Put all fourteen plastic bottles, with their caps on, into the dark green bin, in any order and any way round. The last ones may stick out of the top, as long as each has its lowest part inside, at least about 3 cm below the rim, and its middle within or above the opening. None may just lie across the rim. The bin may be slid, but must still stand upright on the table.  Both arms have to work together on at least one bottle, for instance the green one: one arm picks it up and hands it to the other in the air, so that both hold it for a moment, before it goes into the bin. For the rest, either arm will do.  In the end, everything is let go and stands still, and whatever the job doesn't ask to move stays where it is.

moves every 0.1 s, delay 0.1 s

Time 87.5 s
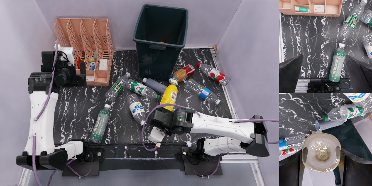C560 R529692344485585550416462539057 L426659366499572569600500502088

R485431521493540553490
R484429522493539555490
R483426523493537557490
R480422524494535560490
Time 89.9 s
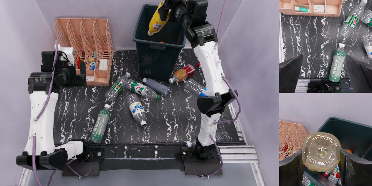C560 R528616434458509590590519540057 L426659366499572569600500502088

R483569525485486493490
R481573521483485494490
R481570514483486496490
R481564508484487497490
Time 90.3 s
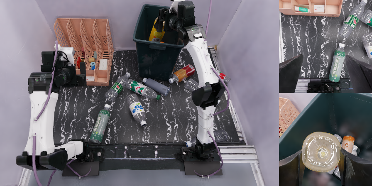C560 R525644443453533582588520543057 L426659366499572569600500502088

R483554500486488498490
R484544497488488498490
R485526497493490500490
R486514498497492501490
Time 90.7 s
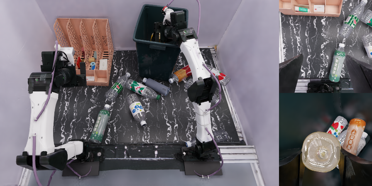C560 R523668445450553569586525544057 L426659366499572569600500502088

R488500498501494502490
R489488498504495503490
R489485499505495504533
R489485499505495504533
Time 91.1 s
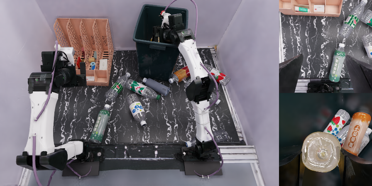C560 R522674444449557564586525545057 L426659366499572569600500502088

R489483499505495504531
R489479500506496504500
R490479501507496504500
R492480502506497503500
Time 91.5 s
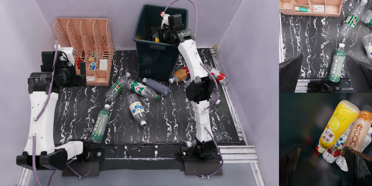C560 R522674444448557563585527546089 L426659366499572569600500502088

R496485502505498502500
R498489500503499501500
hold
R500505499
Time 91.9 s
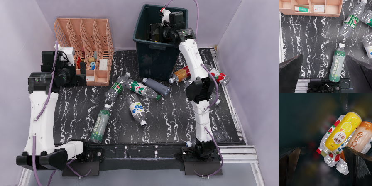C560 R520669445444551565583526550089 L426659366499572569600500502088

R501505499
R501504499
R501504499
R501504499
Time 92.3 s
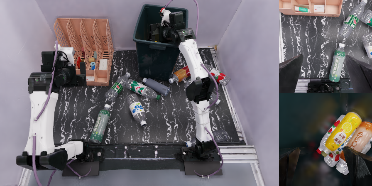C560 R520669445444552565583526550089 L426659366499572569600500502088

R501504499
R501504499
R501504500
R501503500
R501502500
hold
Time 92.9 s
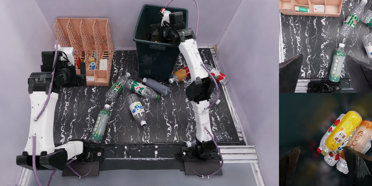C560 R520670444445552565583526549089 L426659366499572569600500502088

hold
R501492505505501500500
R501483508509501500500
R504463511517502500500
R507438513525502500500
R511418506529503499500
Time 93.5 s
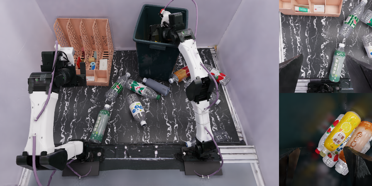C560 R521670446446551567583523550089 L426659366499572569600500502088

R516402498532503498500
R528397477527505498500
R539397459521507498500
R552421438507510499500
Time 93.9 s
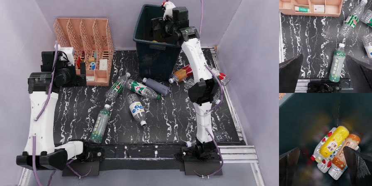C560 R523653445447539575584512553089 L426659366499572569600500502088

R564443428496513501500
R570481422483517503500
R569508421475519505500
R563532422469521508500
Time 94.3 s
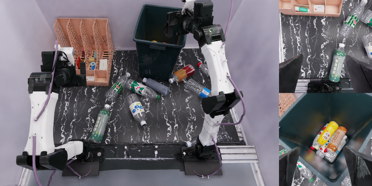C560 R544633421457540581590513542089 L426659366499572569600500502088

R558542423466523510500
R554548425465526511500
R551550426466527511500
R548554428466530511500
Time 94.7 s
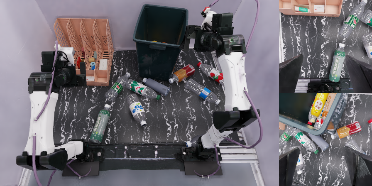C560 R561646399470562572595528515089 L426659366499572569600500502088

R547556429466532510500
R545556430467534509500
R544557431467535508500
R543558430467537506500
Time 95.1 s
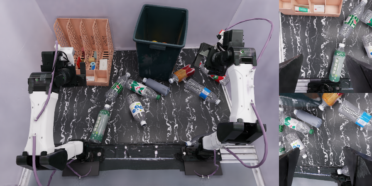C560 R574660381482579558592534481089 L426659366499572569600500502088

R541557430468538504500
R539556429468539503500
R538555429469540501500
R537554428469540500500
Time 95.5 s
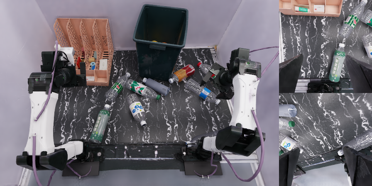C560 R587678361495594535577526442089 L426659366499572569600500502088

R536555428469540498500
R534555428470539496500
R532555429470538495500
R525554437475532495500
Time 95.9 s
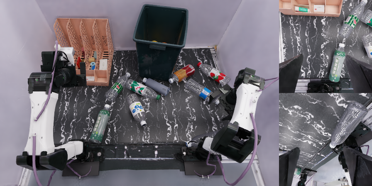C560 R598695341503600506550504413089 L426659366499572569600500502088

R520553448479526495500
R510542463486517496500
R504531475491510497500
R502517486495506497500
